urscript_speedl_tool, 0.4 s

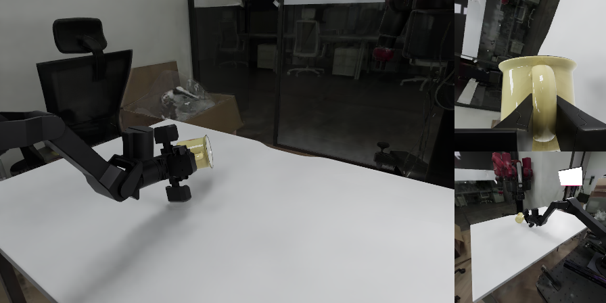R -102 352 736, 53 17 83, 17 94 -30, 9. Camera 451, -1 42 91, 100 2 0

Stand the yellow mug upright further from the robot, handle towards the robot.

speedl(in_tool([-0.027, -0.009, -0.001, 0.02, -0.03, -0.02]), a=5)
rq_move(255)
